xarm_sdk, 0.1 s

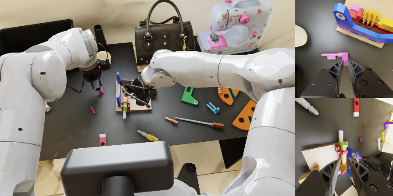R 477 8 93, 16 48 -86, 6 87 50, 22. L 546 148 53, 0 -3 -100, -94 -35 1, 18. Camera 0 -27 856, 51 -4 -86, -7 -100 0
right.set_servo_cartesian([476.6, 8.4, 92.8, 150.1, 6.5, 172.2])
right.set_gripper_position(208)
left.set_servo_cartesian([546.2, 148.4, 52.9, 179.6, -1.8, -69.7])
left.set_gripper_position(167)

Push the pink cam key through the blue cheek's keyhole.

right.set_servo_cartesian([476.5, 8.4, 92.6, 150.0, 6.5, 172.1])
right.set_gripper_position(204)
left.set_servo_cartesian([545.0, 148.3, 59.2, 179.6, -1.8, -69.6])
left.set_gripper_position(0)
